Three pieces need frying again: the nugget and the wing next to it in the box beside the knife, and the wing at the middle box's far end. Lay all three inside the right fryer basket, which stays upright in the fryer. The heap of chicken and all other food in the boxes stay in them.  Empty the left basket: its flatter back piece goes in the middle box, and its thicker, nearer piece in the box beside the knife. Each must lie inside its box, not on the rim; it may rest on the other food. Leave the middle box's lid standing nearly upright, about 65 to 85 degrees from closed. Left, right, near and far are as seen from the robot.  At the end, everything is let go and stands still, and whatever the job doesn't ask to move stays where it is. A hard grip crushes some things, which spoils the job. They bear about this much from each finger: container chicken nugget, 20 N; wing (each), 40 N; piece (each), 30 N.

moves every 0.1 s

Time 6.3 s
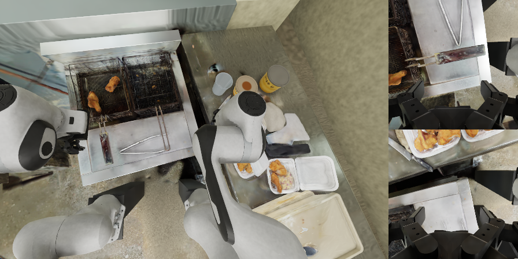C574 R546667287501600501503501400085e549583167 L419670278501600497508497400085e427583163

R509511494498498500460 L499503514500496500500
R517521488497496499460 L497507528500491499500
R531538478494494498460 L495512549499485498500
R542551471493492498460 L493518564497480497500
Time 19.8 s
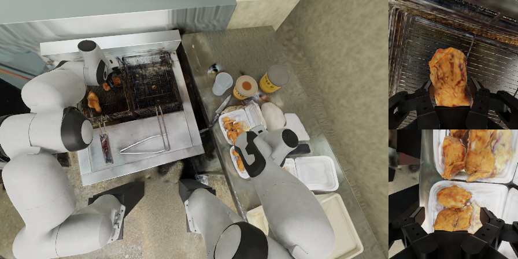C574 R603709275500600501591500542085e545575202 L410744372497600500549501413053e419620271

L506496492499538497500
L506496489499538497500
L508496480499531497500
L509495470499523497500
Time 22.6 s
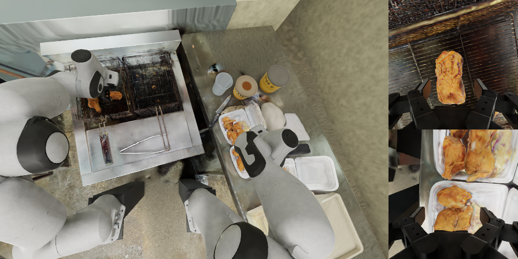C574 R603709275500600501591500542085e545575202 L415730353500600501501501400066e416600256

L500415494
L497417484
L495421476
L489432461
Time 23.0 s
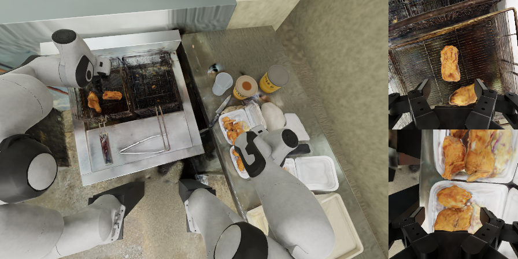C574 R603709275500600501591500542085e545575202 L413706351499600502500502400066e418589243

L484441449
L479453437
L477462428
L476468424
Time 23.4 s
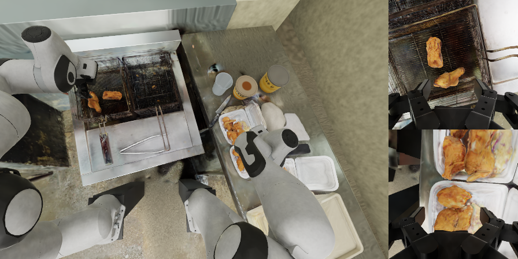C574 R603709275500600501591500542085e545575202 L407692335499600501500501400066e420580227

L476471422
L476471421
L476470422
L477469423
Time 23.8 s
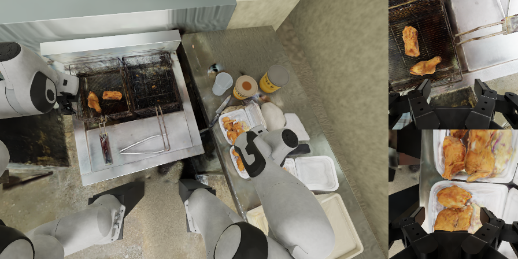C574 R603709275500600501591500542085e545575202 L398685314498600499501499400066e424575207

L478468424
L479468425
L479468426
L478469427
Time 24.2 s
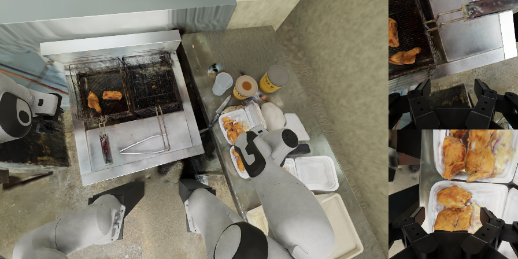C574 R603709275500600501591500542085e545575202 L391678295499600499501499400066e429575189

L477469427
L476469427
L476469427
L478471433
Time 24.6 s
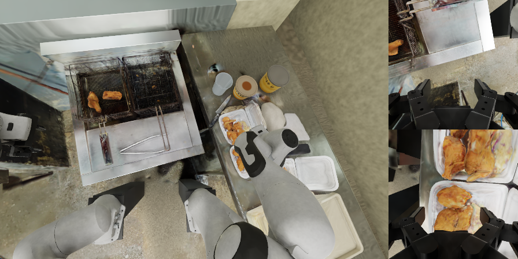C574 R603709275500600501591500542085e545575202 L382669271500600499501499400066e437581169

L481473440
L487479454
L491484467
L494489478
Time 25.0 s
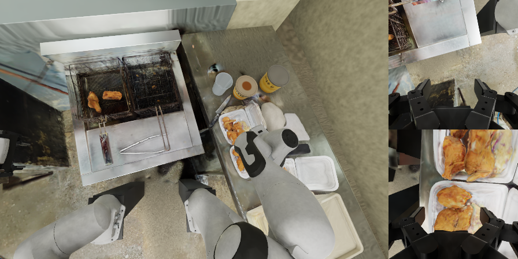C574 R603709275500600501591500542085e545575202 L377664258499600501501501400066e444588158

L496491484
L497493490
L498494493
L498495495
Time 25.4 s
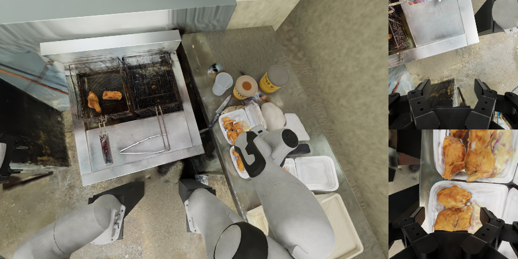C574 R603709275500600501591500542085e545575202 L377663256499600501501501400066e445589156

L498495495
L498495496
L498495496
L498494497
L498494499
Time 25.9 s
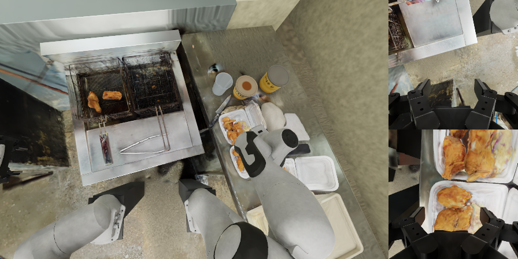C574 R603709275500600501591500542085e545575202 L376663254500600500501500400066e445589156

L499494501
L499496502
L500499502
L501500502
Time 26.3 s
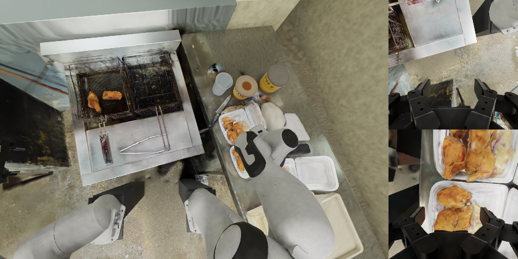C574 R603709275500600501591500542085e545575202 L376662254500600500501500400066e445589156

L501501502
L500502501
L500501501
hold
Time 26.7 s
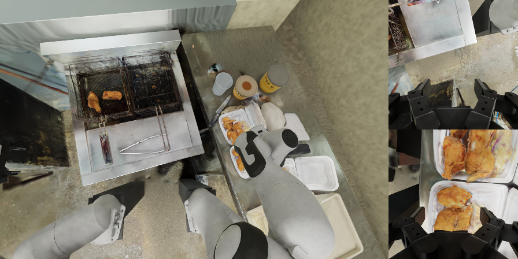C574 R603709275500600501591500542085e545575202 L376662255500600500501500400066e444589156

hold
hold
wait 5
R495511498498501503500
R490523495497502506500
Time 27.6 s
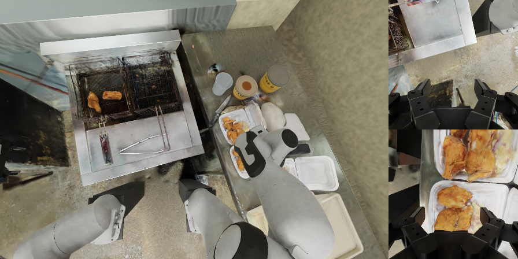C574 R602710274499600500591500542085e546575203 L376662255500600500501500400066e444589156

R484538492495504510500
R480550491494505513500
R485550495495505512500
R491547499497503510500
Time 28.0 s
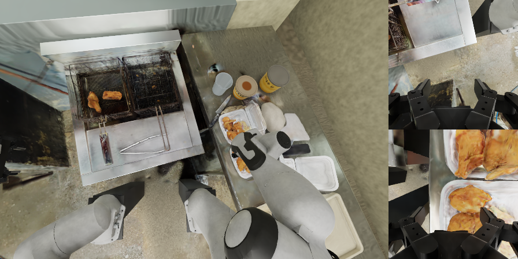C574 R596720270490599495592511537085e551575209 L376662255500600500501500400066e444589156

R498538502498501506500
R503529505500500504500
R505521507500499503500
R505515508501499503500
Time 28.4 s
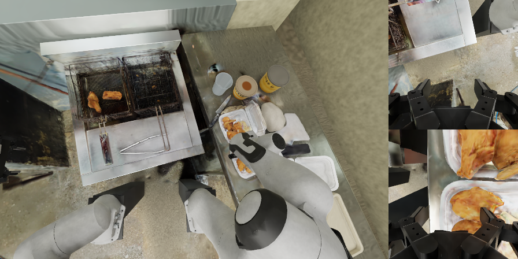C574 R595728269488599493593514535085e557576216 L376662255500600500501500400066e444589156

R505511508
R505508508
R508508509
R512508510
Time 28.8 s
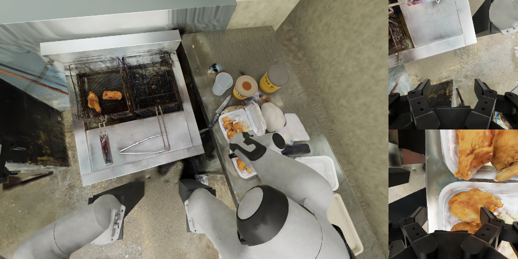C574 R596729270487599494592514535085e558577218 L376662255500600500501500400066e444589156

R515509511
R517511511
R518512511
R518513510
